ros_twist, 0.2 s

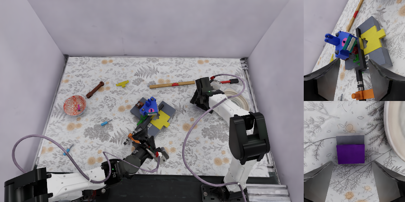R 428 -247 25, 43 -26 -86, -51 -86 0, 70. L 222 29 161, 82 -54 -18, -49 -51 -71, 51. Camera -5 10 909, 46 2 -89, 2 -100 0

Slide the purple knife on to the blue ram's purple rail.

right_twist: {linear: {x: 0.000, y: 0.001, z: 0.002}, angular: {x: 0.00, y: -0.01, z: -0.01}}
right_gripper: {position: 0.069}
left_twist: {linear: {x: 0.000, y: 0.000, z: 0.000}, angular: {x: 0.00, y: 0.00, z: 0.00}}
left_gripper: {position: 0.051}
